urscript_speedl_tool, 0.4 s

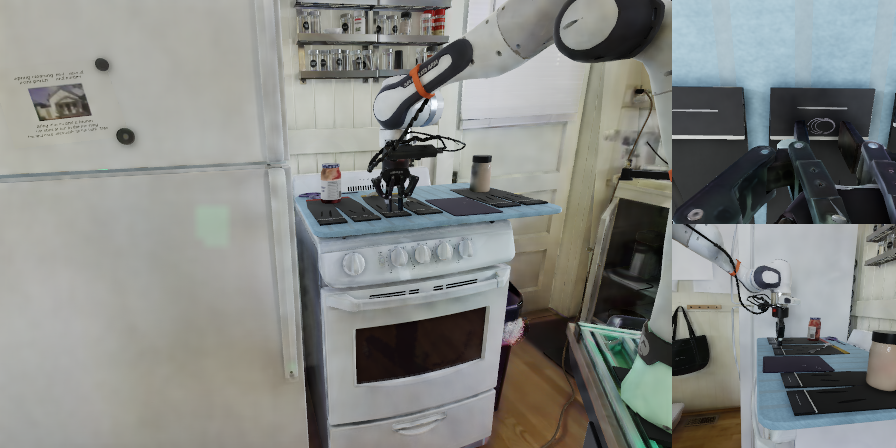R 161 243 972, 0 100 -1, -98 0 -20, 28. Camera 311, -1 28 96, 100 4 0

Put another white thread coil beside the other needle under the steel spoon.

speedl(in_tool([-0.004, -0.020, -0.102, -0.02, 0.00, 0.04]), a=5)
rq_move(174)
